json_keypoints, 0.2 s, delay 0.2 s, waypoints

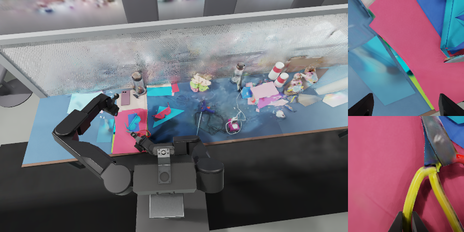R 330 209 31, 38 44 -81, 77 -64 1, 9. L 501 374 184, 0 0 -100, -50 -87 0, 64. Camera -165 -48 1314, 48 0 -88, -4 -100 -2
{"right": {"points": [284.5, 155.9, 128.3, 319.1, 218.2, 30.6, 341.3, 199.5, 30.9]}, "left": {"points": [500.0, 373.3, 304.0, 479.7, 337.3, 183.8, 521.5, 409.9, 184.1]}}

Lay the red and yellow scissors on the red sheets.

{"right": {"points": [277.8, 159.5, 121.4, 313.8, 218.7, 22.9, 329.3, 206.0, 22.9]}, "left": {"points": [500.6, 374.0, 303.9, 480.2, 337.3, 183.9, 521.4, 410.8, 184.0]}}
